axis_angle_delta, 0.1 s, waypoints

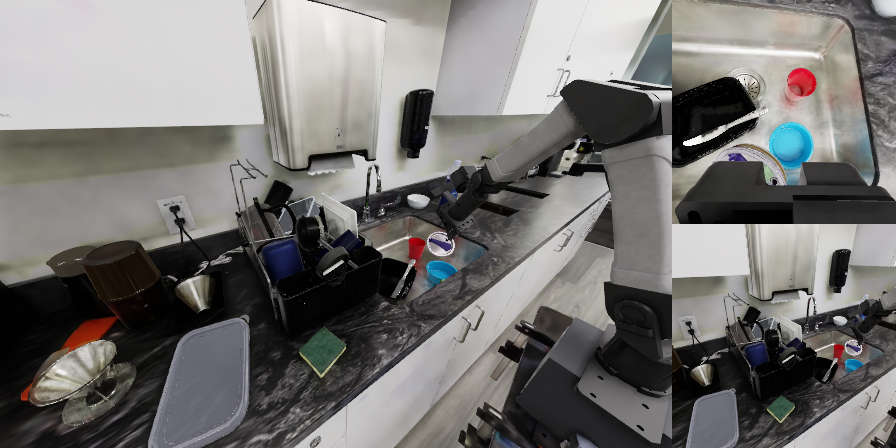R 395 -201 236, 48 -20 -85, -7 -98 19, 5. Camera 84 463 620, 75 -47 -47, -53 -84 -1

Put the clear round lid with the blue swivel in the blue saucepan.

position: -0.7 -3.3 -2.4; rotation: 0.32 0.08 -0.94 6.4; gripper: 0.0
